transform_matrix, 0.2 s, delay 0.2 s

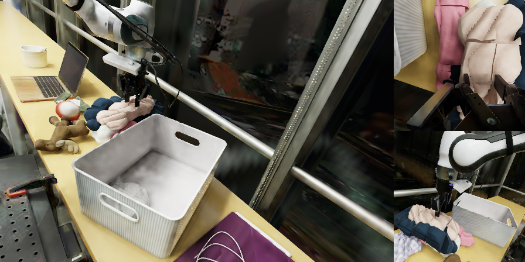R 660 347 157, -2 0 -100, -46 89 0, 46. Camera 302 -410 540, 61 63 -48, 78 -59 22
matrix: -0.888 -0.459 -0.019 0.660 -0.459 0.888 -0.005 0.347 0.019 0.005 -1.000 0.157; gripper: 0.046

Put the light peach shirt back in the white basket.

matrix: -0.893 -0.451 -0.003 0.669 -0.451 0.893 -0.002 0.347 0.003 0.000 -1.000 0.118
